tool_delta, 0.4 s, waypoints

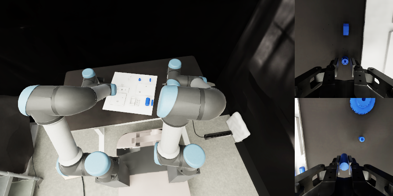R 149 987 682, 0 100 0, 99 0 -14, 15. L -397 1049 677, 0 100 0, 99 0 -14, 25. Camera 1076, -2 85 53, 100 2 0

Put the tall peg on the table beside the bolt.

R497547547500501500485 L500500500500500500501
